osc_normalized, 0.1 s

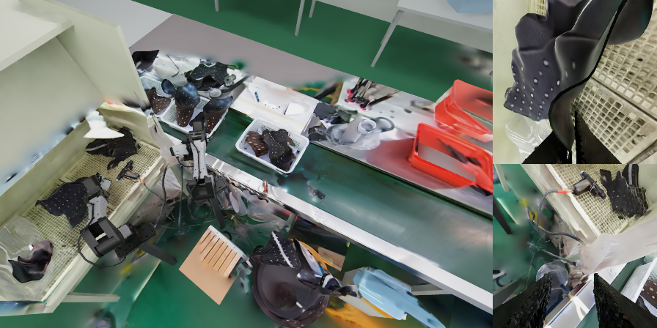R 168 -189 272, 45 52 -72, 89 -26 37, 44. L 290 288 176, 60 38 -70, -48 -53 -70, 9. Camera -562 -57 1315, 40 -31 -86, -61 -80 0

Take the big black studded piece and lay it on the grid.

[0.000, 0.000, 0.000, 0.000, 0.000, 0.000, 0.07, 0.003, 0.000, 0.006, 0.004, -0.001, -0.001, 1.00]
